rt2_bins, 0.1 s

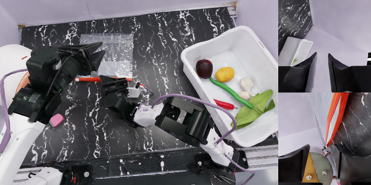R 372 138 43, 92 23 -31, -32 1 -95, 56. L 357 113 323, 83 -40 -39, 46 9 89, 27. Camera 17 10 825, 35 -2 -94, -9 -100 -1

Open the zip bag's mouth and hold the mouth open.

0 129 128 129 129 127 127 85 128 128 128 128 128 128 177
